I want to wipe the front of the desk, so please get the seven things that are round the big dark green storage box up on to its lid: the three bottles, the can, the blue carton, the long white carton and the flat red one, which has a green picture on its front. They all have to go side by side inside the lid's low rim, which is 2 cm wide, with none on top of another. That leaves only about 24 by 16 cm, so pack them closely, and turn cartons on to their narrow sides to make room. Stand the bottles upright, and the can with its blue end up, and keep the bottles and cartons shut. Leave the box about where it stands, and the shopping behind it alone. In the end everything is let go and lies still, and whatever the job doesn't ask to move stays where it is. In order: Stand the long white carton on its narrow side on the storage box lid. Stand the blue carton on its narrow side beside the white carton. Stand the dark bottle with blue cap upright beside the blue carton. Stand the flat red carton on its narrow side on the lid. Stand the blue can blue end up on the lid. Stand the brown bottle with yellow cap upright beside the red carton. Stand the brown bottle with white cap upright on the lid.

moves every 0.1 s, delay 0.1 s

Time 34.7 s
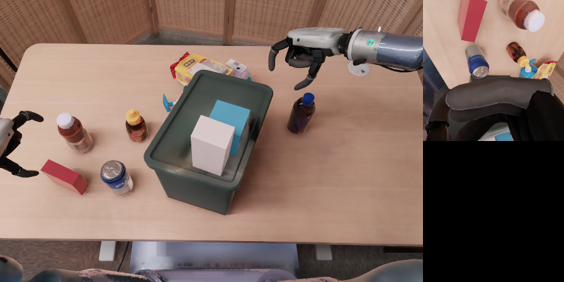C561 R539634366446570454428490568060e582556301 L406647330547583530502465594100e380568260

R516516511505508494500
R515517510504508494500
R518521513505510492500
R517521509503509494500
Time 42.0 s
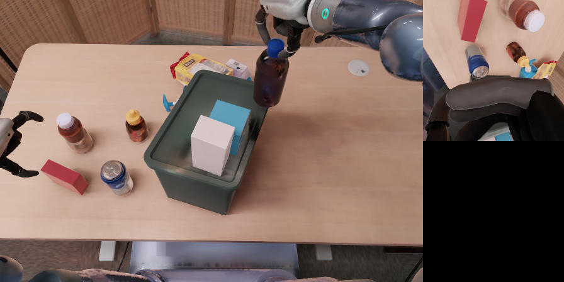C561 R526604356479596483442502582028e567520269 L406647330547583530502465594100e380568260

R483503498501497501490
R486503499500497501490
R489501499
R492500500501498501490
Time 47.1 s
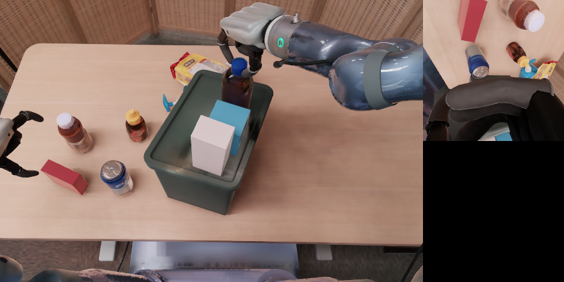C561 R511612353478596482435500576028e560522276 L406647330547583530502465594100e380568260

R500500500500500500516
R500499500501500500506
hold
hold
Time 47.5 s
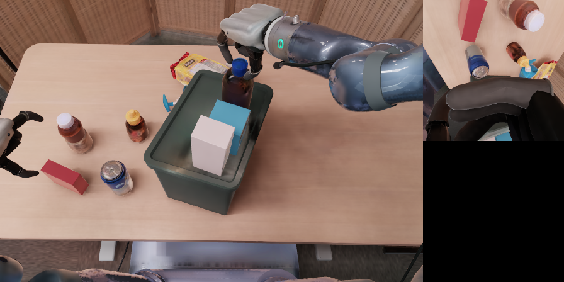C561 R511612353479596482435500576037e559522276 L406647330547583530502465594100e380568260

hold
hold
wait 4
R500492500 L500505500499501502464
R500484500 L500509501498502504464
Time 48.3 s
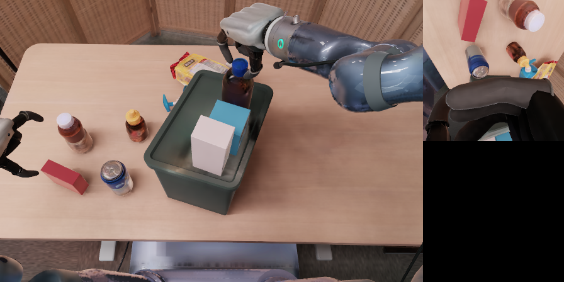C561 R511612353479596482435500576037e560522275 L406647330547583530502465594090e380568260

R499481501 L501513501498503506488
R500483500 L501515501497503507500
R501489499 L501518501496504507500
R502495499 L501519501496505508500
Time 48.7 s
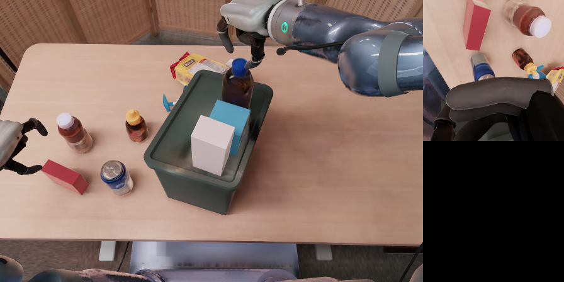C561 R511605353479596483435499576037e562520271 L406652330540588525509469595063e380569261

R510496498501501501500 L501519501496505509500
R517494496 L501519501496505509500
R527494496502502501500 L501517502497504508500
R532496495503502501500 L501515501497503507500
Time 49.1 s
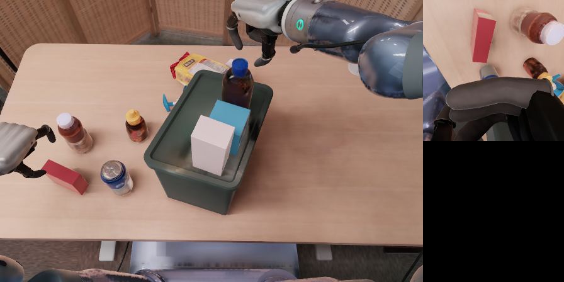C561 R516602352477596484436497577037e567520267 L405660330529594518519475595063e381571264

R533497496503503501500 L501513501497503505500
R534499498503503500500 L501514501497504506500
R535503499502502500500 L501515501497504507500
R528504499 L502513501497503505500
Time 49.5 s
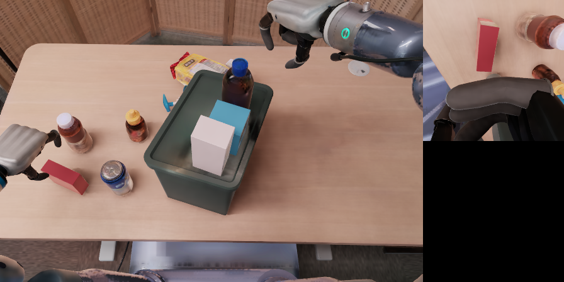C561 R530602350475596489439493579037e576522261 L405665331521597514526481595063e381572267

R529506500502501498500 L501513501497503505500
R533508501501503498500 L501514501497504506500
R530509501500503498500 L501513500497503506500
R530509503500502497500 L501513501497503505500
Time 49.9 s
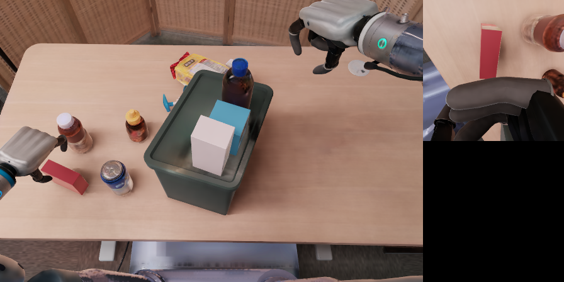C561 R542605350475596490442493581037e581523259 L406671331513599509532487594063e382574269

R532509503499502497500 L502513501497503505500
R535511502499503495500 L501514501497504506500
R535510501498502494500 L501514500497504506500
R536508501497503495500 L501515501497504506500
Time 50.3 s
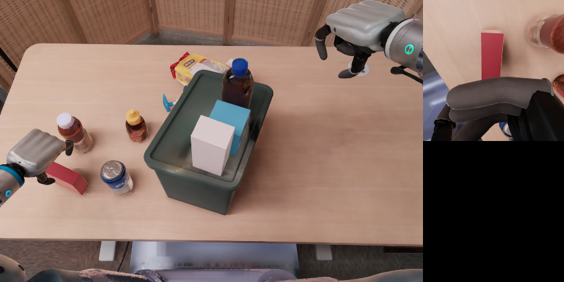C561 R555608350479597489445497584037e582524258 L406676331505600505538494592063e382575272

R535508500498502493500 L502515501497503505500
R533506498497503494500 L501508501498502503500
R530504498496503495500 L501503500
R527503498497501495500
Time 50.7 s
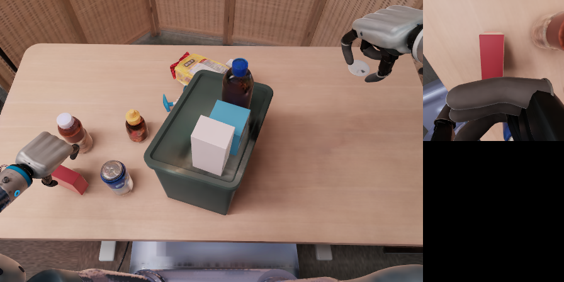C561 R568611350484598486449504586037e583524258 L406680332499600502541499591063e383577274

R519503498499500496500
R515501498499501496500
R513500498498501497500
R513500499498501497500
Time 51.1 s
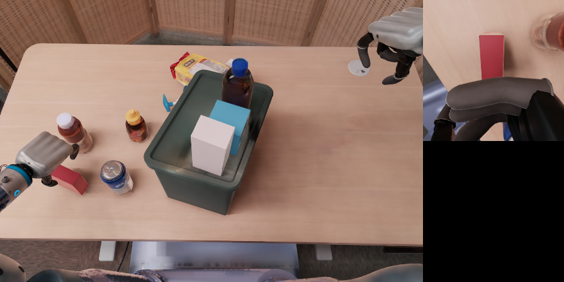C561 R575611349488598483451509587037e583524257 L406680332499600502541499591063e383577274

R511500499499500497500
R508500500
R507500500499501498500
R507501499
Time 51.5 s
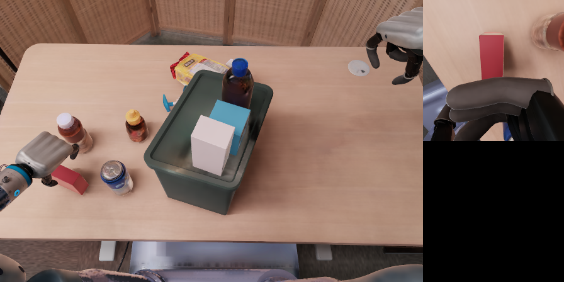C561 R579611349490598482452512587037e583524257 L406680332499600502541499591063e383577274

R508500499
R507500499499501499500
R506500499
R503500501
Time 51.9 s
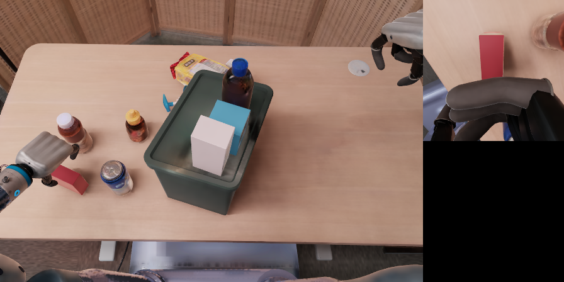C561 R581611348491598480453513587037e583524257 L406680332499600502541499591063e383577274

hold
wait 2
L500510499
L500518499
L501515498
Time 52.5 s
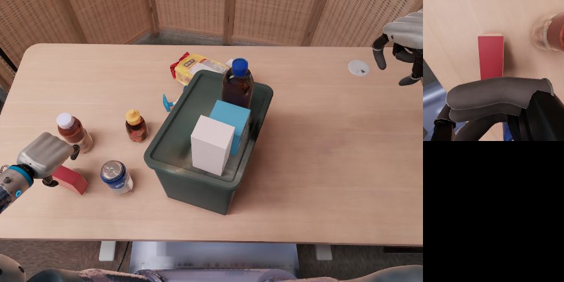C561 R582611348492598480453514587037e583524257 L406683332498600502541499591063e383579274

L500512499
L499511499
L500511498
L500506499
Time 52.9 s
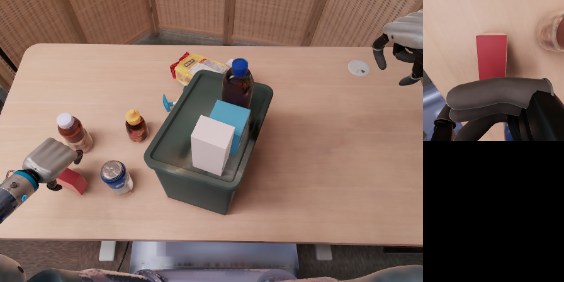C561 R582611348492598480453514587038e583524257 L406688332498600501541499591063e384584275

L500505499
L500506500
L500507499
L500507499
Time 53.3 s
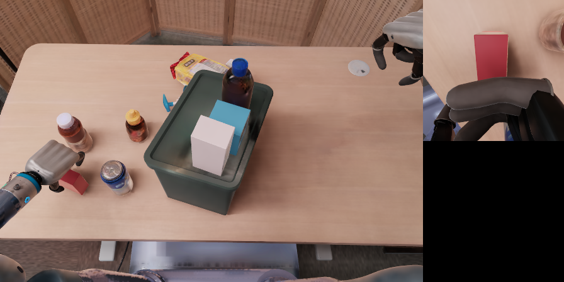C561 R582611348492598480453514587038e583524257 L406691332498600501541499591063e384587275

L499506499
L500505499
L500503499501500500460
L500501499501500500460
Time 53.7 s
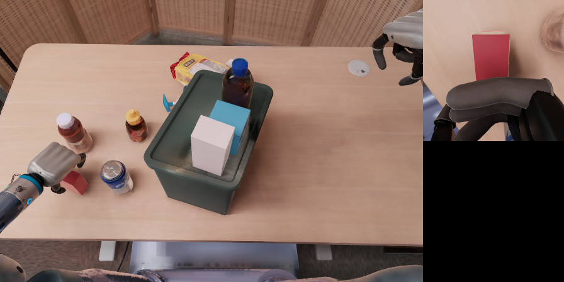C561 R582611348492598480453514587038e583524257 L406693332499600502542499591052e384589275

L499500499500500500465
L499500499500500500473
L499500500500500500473
L499500500500500500473
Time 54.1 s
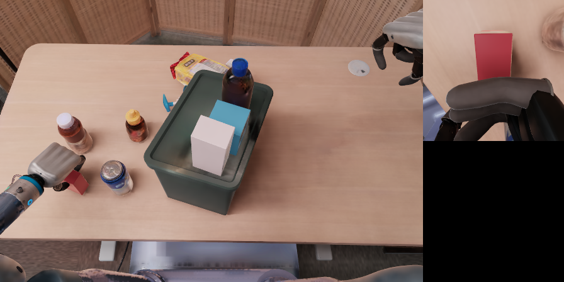C561 R582611348492598480453514587038e583524257 L406693332499600502542499591032e384589274

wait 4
L499491500
L500482500
L500471502500499498490
L501463504500498496490
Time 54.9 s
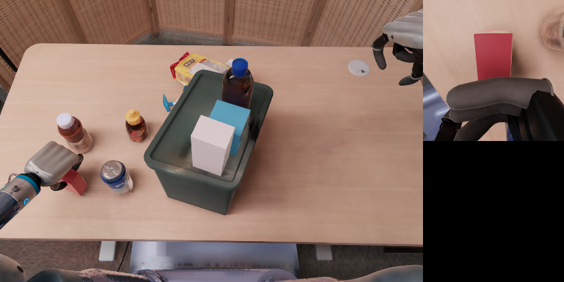C561 R582611348492598480453514587038e583524257 L406689331500600501541499591032e384585274

L504453510500498493490
L507447515499497490490
L510445521500497490490
L513446522500497490490
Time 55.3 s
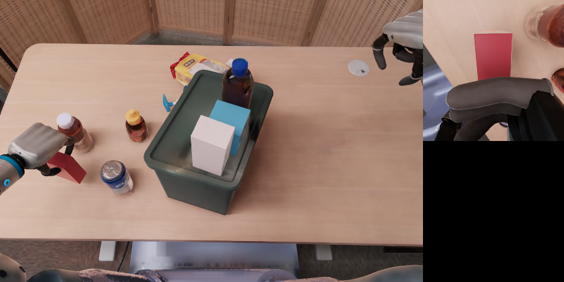C561 R582611348492598480453514587038e583524257 L409671334513599499536496593032e384568275

L517448524499497489490
L519450526500497489490
L522452528500498489490
L523453528500498489490
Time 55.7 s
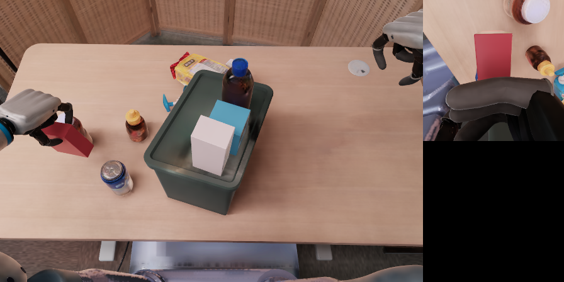C561 R582611348492598480453514587038e583524257 L416650343531595498529493595032e389553275

L525455529500499489490
L528457529500499488490
L530459530500499488490
L532460531500499487490
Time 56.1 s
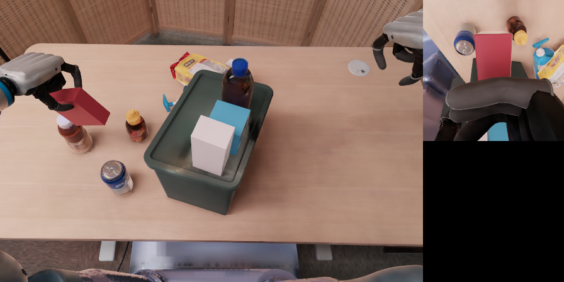C561 R582611348492598480453514587038e583524257 L427633354549587497524490597032e394544276

L534463531500500486490
L536465530499500486490
L533473525499501488490
L530478520499502489490
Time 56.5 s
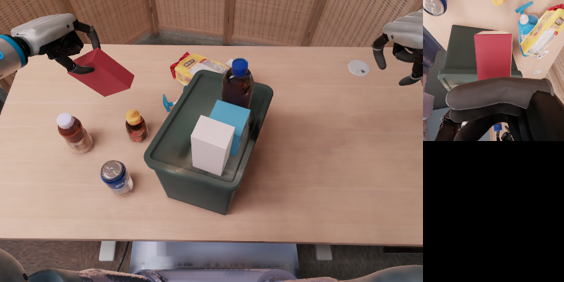C561 R582611348492598480453514587038e583524257 L440619366566575496520488597032e397541279

L528482518499502490490
L519489512500502494490
L521490511499502493490
L527488514498502490490
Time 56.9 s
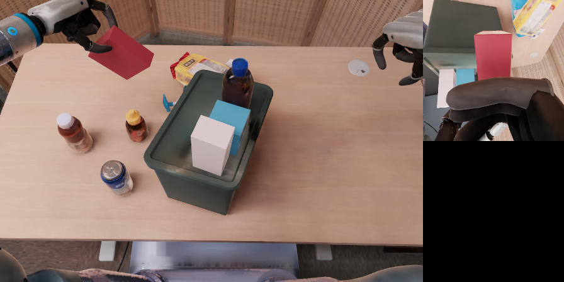C561 R582611348492598480453514587038e583524257 L449613372575565494519487597032e399543283

L534485517499503489490
L522492510500502494490
L523494508499502493490
L530493512497503489490
